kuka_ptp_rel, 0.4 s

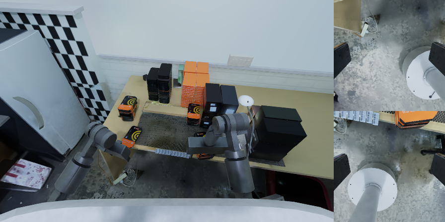R joints 124 -103 -98 -89 -9 116 9, 437 -167 190, 16 0 -99, 0 -100 0, 94. L joints -100 -97 123 -105 3 106 -11, 467 252 130, 17 -7 -98, -37 -93 0, 94. Torso joints 371. Base. Camera 61 1 911, 69 0 -73, 0 -100 0

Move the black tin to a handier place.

SET_base({forward 19.5, left -1.5, turn_left 0.00})
